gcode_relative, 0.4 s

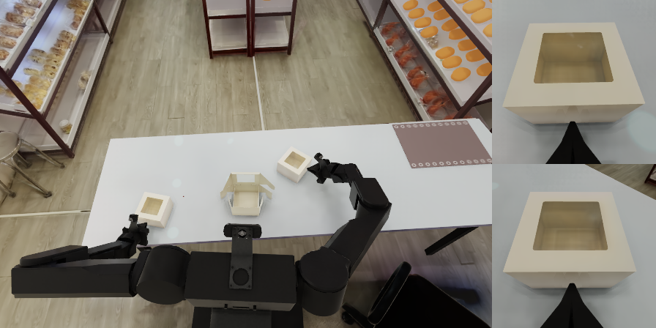R 595 -279 70, 47 68 -57, 83 -56 1, 0. L 292 440 63, 81 -13 -57, -16 -99 0, 0. Camera -176 -31 1240, 56 4 -83, 4 -100 -2

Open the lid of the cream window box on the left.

T1 G91 G1 X2.0 Y3.8 Z2.8
T2 G91 G1 X4.1 Y-1.2 Z2.2
